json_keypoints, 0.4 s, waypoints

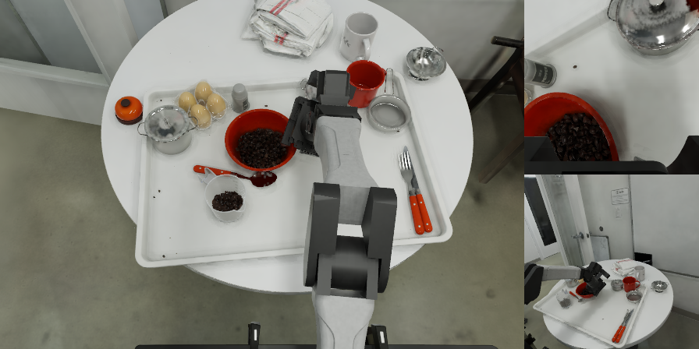R 599 -2 51, 52 22 -83, -19 -91 -36, 43. Camera 154 71 803, 45 0 -89, -1 -100 0
{"arm": {"points": [537.3, -27.5, 150.5, 605.4, 27.3, 62.4, 593.4, -30.6, 39.9]}}

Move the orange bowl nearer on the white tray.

{"arm": {"points": [536.5, -27.1, 151.0, 601.2, 7.4, 55.6, 597.5, -11.0, 48.5]}}
